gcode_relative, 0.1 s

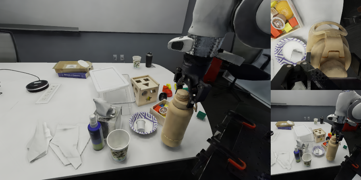R 346 78 263, 0 0 -100, -87 49 0, 70. Camera 231 451 530, 57 -60 -56, -70 -71 4

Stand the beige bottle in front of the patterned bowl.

G91 G1 X-0.5 Y0.0 Z-3.5 A0.0 B0.0 C0.0 S29.7
